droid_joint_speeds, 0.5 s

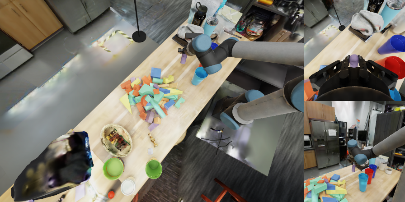R joints -202 -90 129 -153 -108 37, 476 -132 186, 25 -43 -87, -89 -46 -2, 27. Camera 407 477 917, 14 -26 -95, -88 -47 0

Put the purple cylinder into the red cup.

[-0.12, -0.47, 0.05, 0.61, -0.49, 0.67, 1.00]
